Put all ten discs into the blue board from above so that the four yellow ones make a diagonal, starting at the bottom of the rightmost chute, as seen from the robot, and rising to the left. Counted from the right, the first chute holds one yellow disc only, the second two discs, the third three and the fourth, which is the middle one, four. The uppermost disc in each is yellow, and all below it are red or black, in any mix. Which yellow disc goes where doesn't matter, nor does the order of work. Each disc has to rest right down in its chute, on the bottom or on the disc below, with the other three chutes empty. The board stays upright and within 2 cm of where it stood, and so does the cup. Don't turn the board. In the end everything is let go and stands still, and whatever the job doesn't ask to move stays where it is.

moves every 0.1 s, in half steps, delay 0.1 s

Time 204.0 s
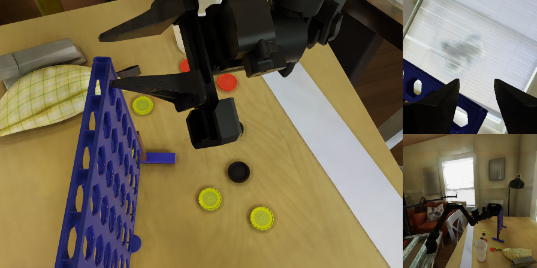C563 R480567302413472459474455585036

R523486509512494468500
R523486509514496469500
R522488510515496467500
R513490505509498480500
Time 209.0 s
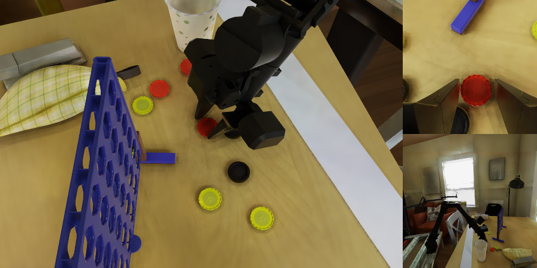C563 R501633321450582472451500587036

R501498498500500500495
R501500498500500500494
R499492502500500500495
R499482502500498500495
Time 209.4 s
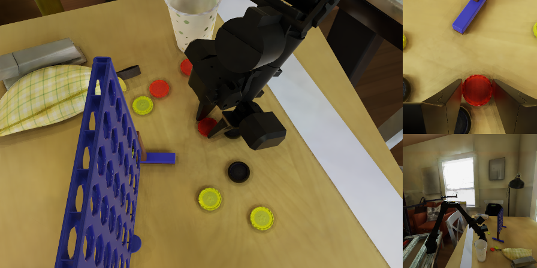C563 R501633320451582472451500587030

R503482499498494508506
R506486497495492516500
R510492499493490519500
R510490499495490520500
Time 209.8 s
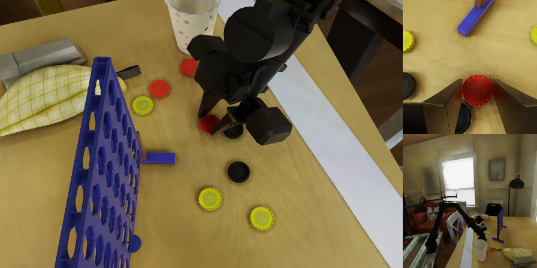C563 R502630320447579468447499585029

R510490499495490520500
R507488500495492520500
R509488501495492520500
R509488501495492520500
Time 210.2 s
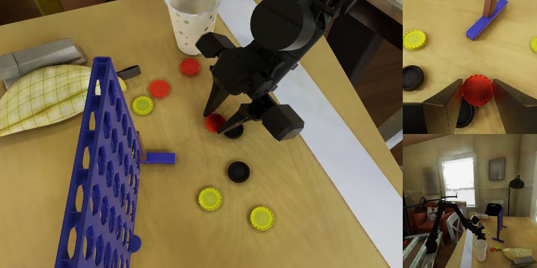C563 R504629320440570461442495581029

R510490499495492520500
R510490499495492520500
R510488499495494520500
R509490501495494520500
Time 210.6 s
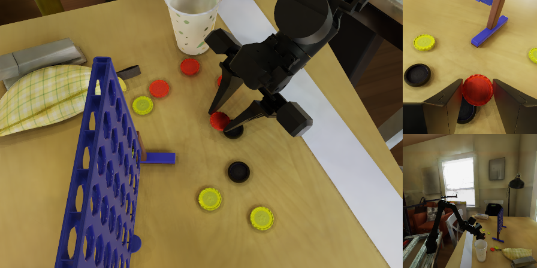C563 R506627320433559455438489578029

R504492500496496511500
hold
hold
hold
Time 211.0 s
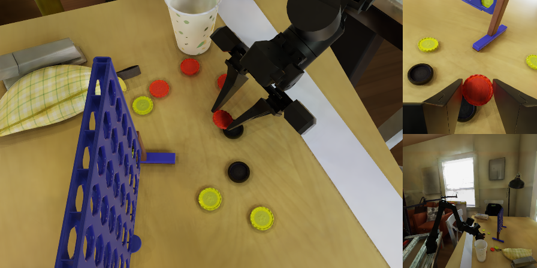C563 R507626320430554453437486577029

hold
R494492490500500504500
R478472466496496514500
R458442433493492528500
R444414409488490540500
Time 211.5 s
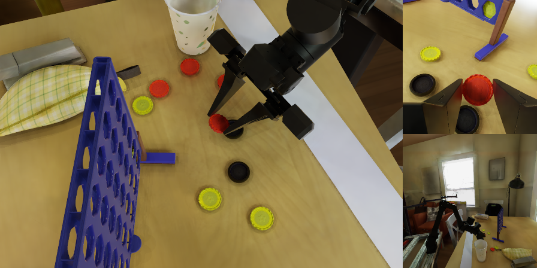C563 R504622315428549450437484576029

R436392395486492547500
R438376389485494554500
R446364391485498556500
R457360403484502555500
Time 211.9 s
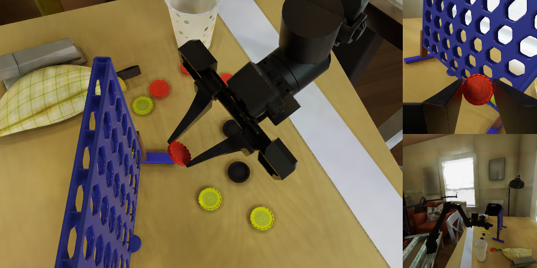C563 R492601294420518443440470574029

R470366417483504553500
R480382435484506546500
R490402454487508539500
R495424469488508528500
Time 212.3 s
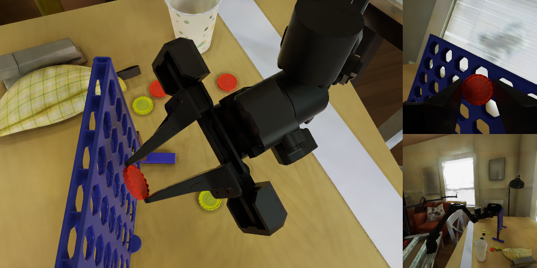C563 R486577278419483444454459579029

R498456483493504517500
R499484495496502507500
hold
hold
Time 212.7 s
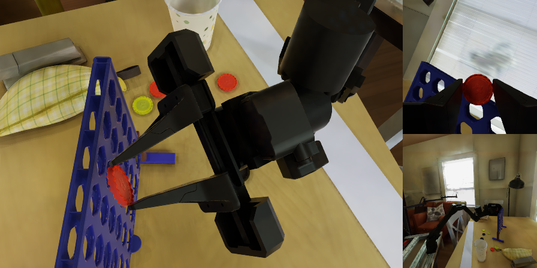C563 R485569274420472447461458582029

hold
hold
R488492500498504508500
R480484502494508515500
R475480504492510518500
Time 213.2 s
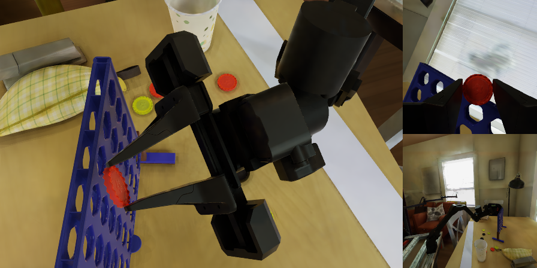C563 R484568274420468449463459583029

R483488502494508515500
R487494499496508514500
R488498500497508512500
R490498501495506513500
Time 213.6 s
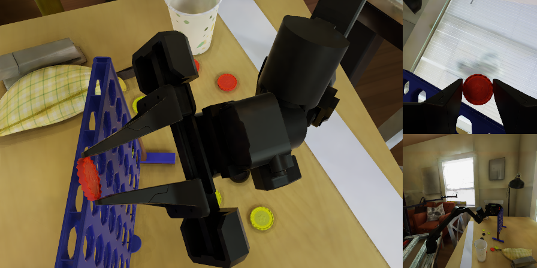C563 R480566275421458455473458587029

R490500501496506511500
R490502501497506510500
R493498500498506511500
R493498500499504506500
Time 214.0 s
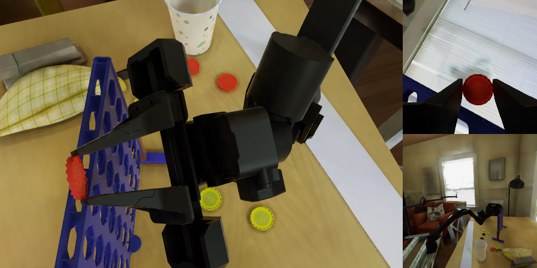C563 R478566275423451460480459589029

R493504500
R493504500
R497506498
R498508499
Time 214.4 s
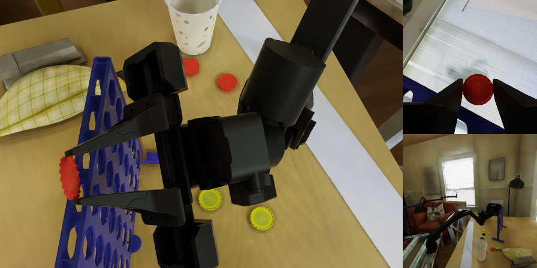C563 R477566275423449461482459589029

R501508498
R501510498
R501510498
R500506500
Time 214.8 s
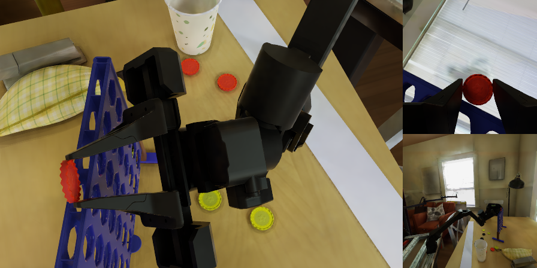C563 R477568275423449461482458589029

hold
hold
hold
hold
R500498500500500500514
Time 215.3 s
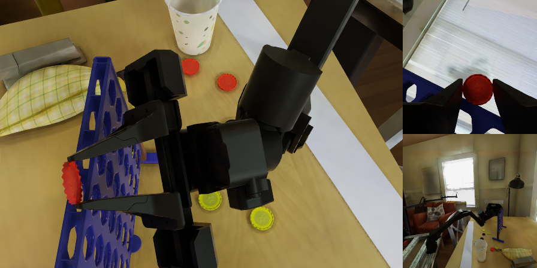C563 R477568275423449461482459589029

R500494500500500500507
R507494504501496494500
R517490507503492488500
R513494505502494492500
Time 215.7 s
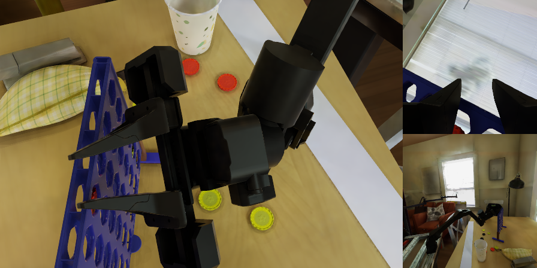C563 R477568275423451459480458589034

R513494505505494484500
R517490507507490476500
R520486509510488471500
R520484509512490472500
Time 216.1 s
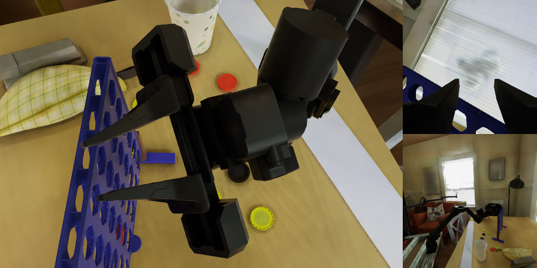C563 R481566277419464453469459586036

R523486509513492470500
R522490510515494471500
R522488510515494471500
R522486510516494472500
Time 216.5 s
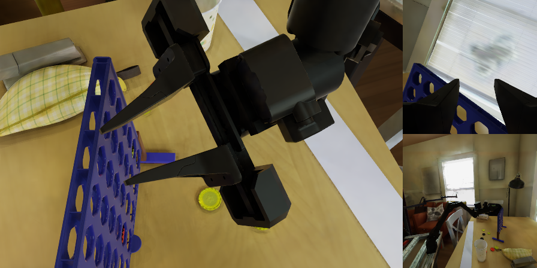C563 R485563278417485446456458579036

R513492505509498484500
R503496502
hold
hold
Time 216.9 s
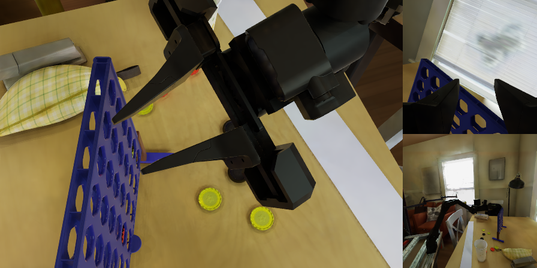C563 R487562279417496445451459577036

hold
R501502503499500497500
R500520507501500491500
R501542514501500479500
R502562524499502469500
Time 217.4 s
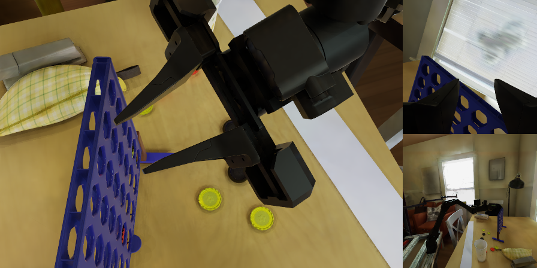C563 R487564280417499445449460577036

R505578535499504462500
R508594546500508456500
R515606557501512452500
R521612570499518446500
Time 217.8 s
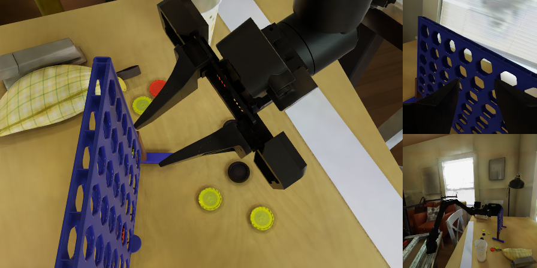C563 R489581289417522449445475579036

R531616581499522446500
R539614592499528446500
R545610601501532447500
R551602607502534450500
